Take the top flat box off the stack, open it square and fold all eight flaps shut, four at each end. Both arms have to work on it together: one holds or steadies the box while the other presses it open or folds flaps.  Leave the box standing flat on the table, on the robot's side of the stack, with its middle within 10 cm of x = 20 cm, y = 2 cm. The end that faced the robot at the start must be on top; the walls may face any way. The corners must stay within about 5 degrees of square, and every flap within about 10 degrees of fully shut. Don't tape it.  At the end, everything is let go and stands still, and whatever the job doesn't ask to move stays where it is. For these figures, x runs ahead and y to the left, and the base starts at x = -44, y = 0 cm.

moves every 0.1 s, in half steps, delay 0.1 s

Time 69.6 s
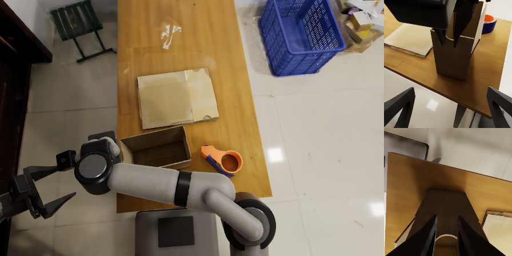C572 R450672275489599497471500596021e531612239 L425661261577542548553500415079e407615152

R545504513
R547506517502502494500
R555518516505500486500
R546516509503500488500
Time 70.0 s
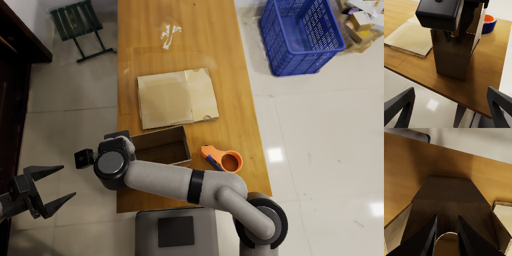C572 R460676278495600498472500596021e535612239 L425661261577542548553500415079e407615152

R529518510502500494500
R520532505502498494500
R547500511
R571452523
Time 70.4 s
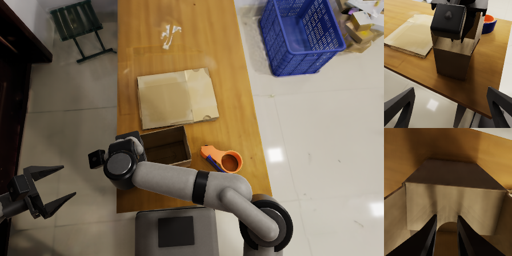C572 R467681279500600498471502596021e540611237 L425661261577542548553500415079e407615152

R580436531
R574448529
R567462520
R542480509
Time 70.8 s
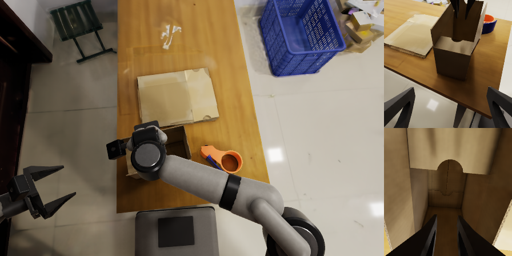C572 R482670285500600500472500596021e549607231 L425661261577542548553500415079e407615152

R544484509
R555478514
R571472519
R549480513
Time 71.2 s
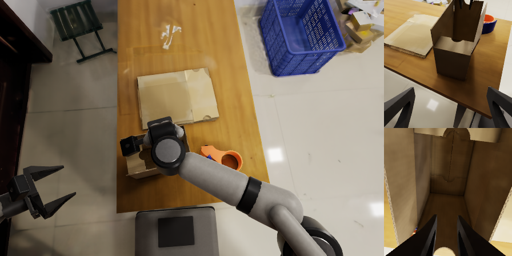C572 R492667287500600499471501596021e555607227 L425661261577542548553500415079e407615152

R547484513
R557486516
R569484520
R573496523
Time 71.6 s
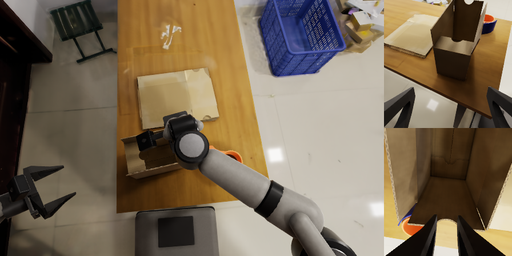C572 R502665290500600500471500596021e560607223 L425661261577542548553500415079e407615152

R571508521
R553510513
R528530508
R508548503e502504502
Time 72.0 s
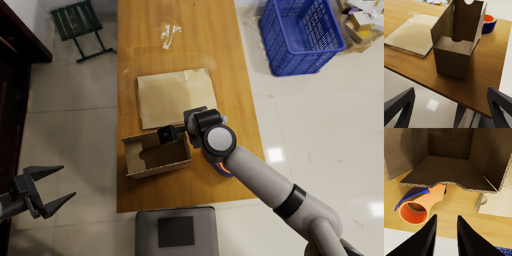C572 R513667293500600501473499596021e565608221 L425661261577542548553500415079e407615152

R472542492e485500511
R439518480
R441494486
R453498489
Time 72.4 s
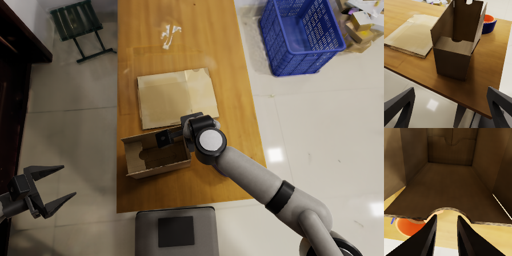C572 R506674291501600499471501596021e562609223 L425661261577542548553500415079e407615152

R461508490
R459510487
R461508486
R476500493
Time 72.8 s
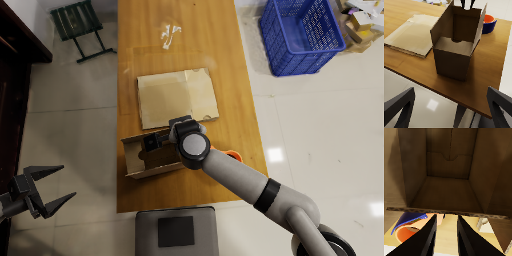C572 R500676290501600500472500596021e559609226 L425661261577542548553500415079e407615152

R486504497
R488508497
R486512495
R488512495
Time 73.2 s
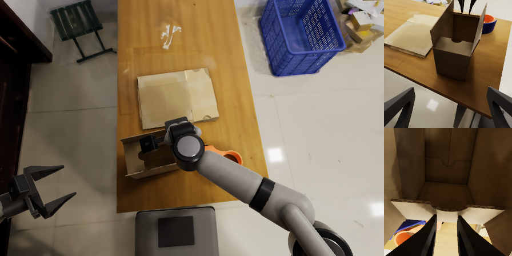C572 R498678289500600501472499596021e558609227 L425661261577542548553500415079e407615152

R490510495
R492508496
R492510496
R492510496
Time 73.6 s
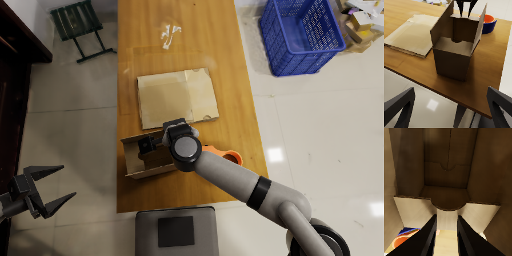C572 R497679290500600501472499596021e558610228 L425661261577542548553500415079e407615152

R494510494
R496504494
R496502496
hold
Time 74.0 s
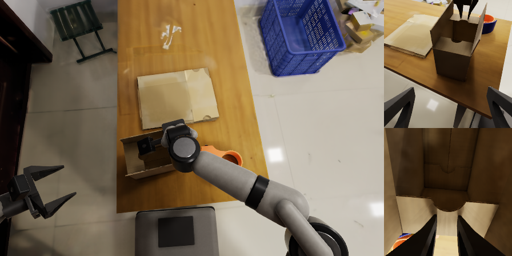C572 R496681289500600501472499596021e557610229 L425661261577542548553500415079e407615152

hold
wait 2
R474460496500504500500
R450420497500506502500
R421406515
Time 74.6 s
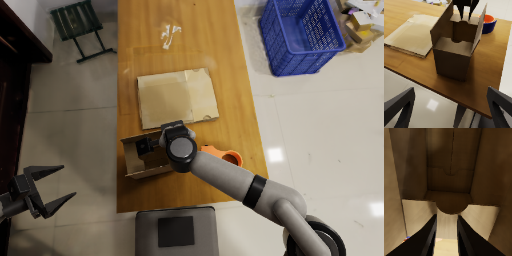C572 R492676288500600498475502597021e553609230 L425661261577542548553500415079e406615152

R414418533504502500500
R431456544
R449476551
R461482552
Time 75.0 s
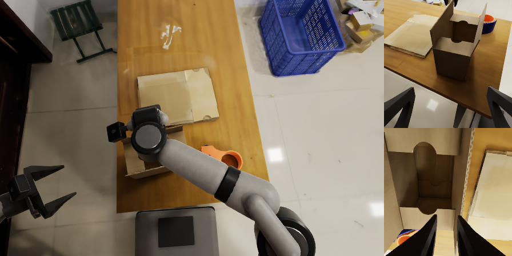C572 R478665296500600500476500597021e540608234 L425661261577542548553500415079e406615152

R470494558
R476506563
R483512545
R491530517e478508507
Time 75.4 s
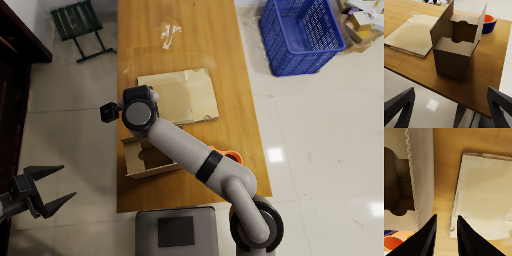C572 R474665308500600500477499597021e532612238 L425661261577542548553500415079e406615152

R496544504e492506504
R506532474
R511504445
R515494457
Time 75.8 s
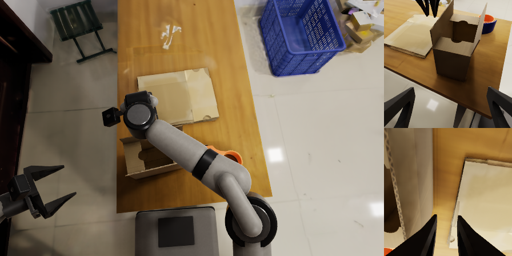C572 R473674301500600498474502597021e533612238 L425661261577542548553500415079e406615152

R520494467
R523510451
R519512457
R511518479
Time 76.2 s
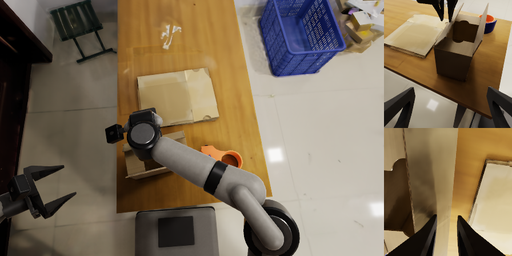C572 R476676292500600498474501597021e539609235 L425661261577542548553500415079e406615152

R509530487
R514484467
R517428455
R519412451
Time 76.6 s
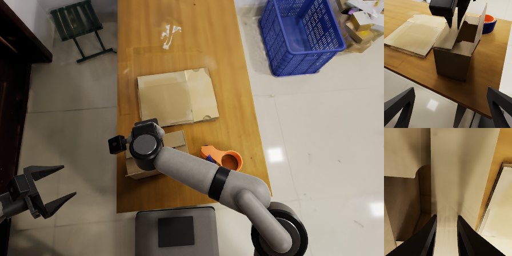C572 R478675286501600498475502597021e543607232 L425661261577542548553500415079e406615152

R515430447
R518454439
R512472465
R514480463
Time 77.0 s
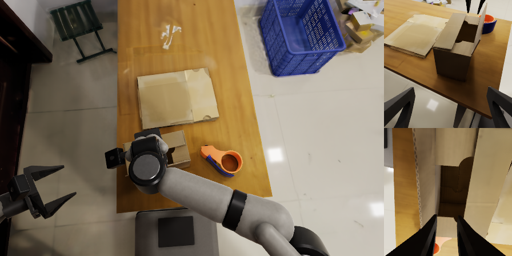C572 R481666276500600500475500597021e548601223 L425661261577542548553500415079e406615152

R516484443
R516482437
R516492443
R516506443
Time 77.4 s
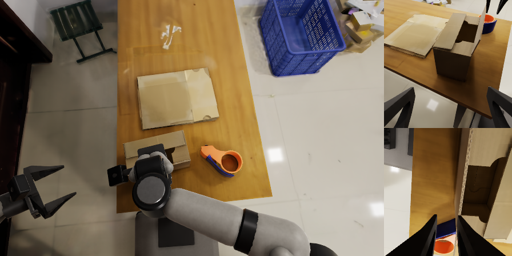C572 R484665264500600499475501597021e553599217 L425661261577542548553500415079e406615152

R510506461e525502490
R504520494e515512515
R497540512
R496534540
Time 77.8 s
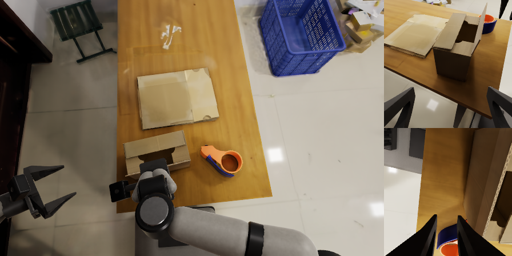C572 R485670260499600501476499597021e555600217 L425661261577542548553500415079e406615152

R486512557
R487492555
R485500549
R483508555
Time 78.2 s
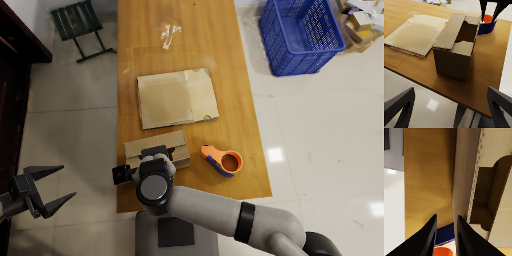C572 R483672269500600501476499597021e552603223 L425661261577542548553500415079e406615152

R487508549
R492520532
R491526523
R495526522
